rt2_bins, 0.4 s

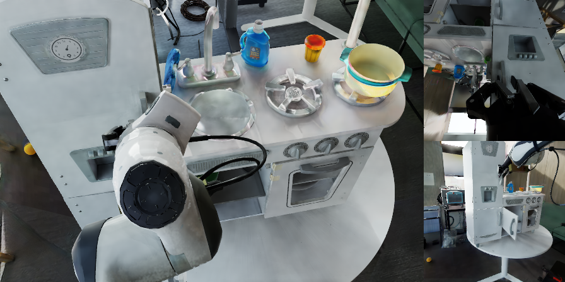R 630 -94 609, 77 -17 -62, 23 97 1, 36. Camera 151 -1 1200, 54 -25 -81, -44 -90 -1

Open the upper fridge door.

0 128 128 128 128 128 128 153
